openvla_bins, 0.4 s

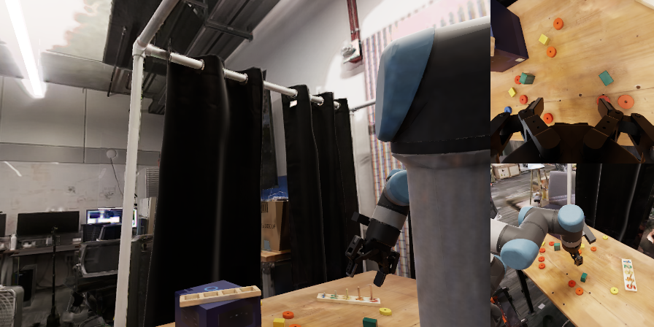R 315 305 719, -39 92 -2, 89 38 24, 85. Camera 369, -5 -99 15

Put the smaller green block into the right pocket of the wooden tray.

145 154 138 184 97 146 255
